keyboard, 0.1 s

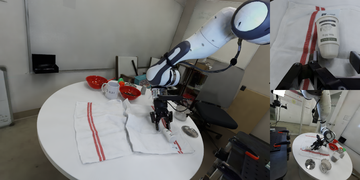R 270 449 571, 26 73 -63, -93 1 -37, 57. Camera 473, 10 41 91, 97 -25 0

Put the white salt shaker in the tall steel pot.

> d1 f1 s1 i4 j2
